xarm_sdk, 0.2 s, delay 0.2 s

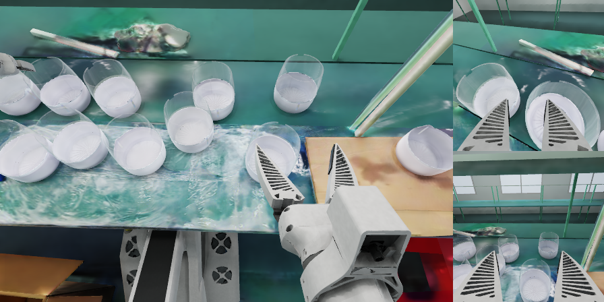R 122 -343 413, 94 -2 -35, -2 -100 -2, 119. L 576 468 195, 61 30 -73, 34 -94 -10, 71. Base. Camera -47 -223 747, 46 -1 -89, -3 -100 -1
right.set_servo_cartesian([121.9, -342.6, 413.4, -177.2, -69.3, -4.0])
right.set_gripper_position(841)
left.set_servo_cartesian([575.8, 467.6, 194.9, -171.9, -42.6, 14.4])
left.set_gripper_position(506)
base.move(0.0, 0.0, 0.0)

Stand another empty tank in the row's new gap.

right.set_servo_cartesian([121.8, -342.6, 413.4, -177.2, -69.4, -4.0])
left.set_servo_cartesian([583.9, 470.7, 164.7, -171.9, -42.6, 14.4])
left.set_gripper_position(509)
